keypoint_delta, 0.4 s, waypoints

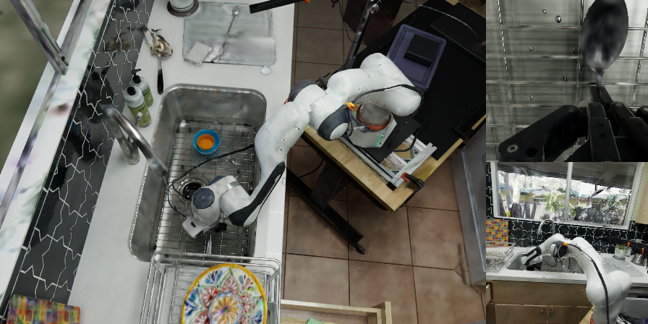R -119 1448 444, 0 100 0, 100 0 -9, 5. Camera 1492, 0 89 46, 100 0 0

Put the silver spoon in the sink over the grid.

R499501500507500499496500500
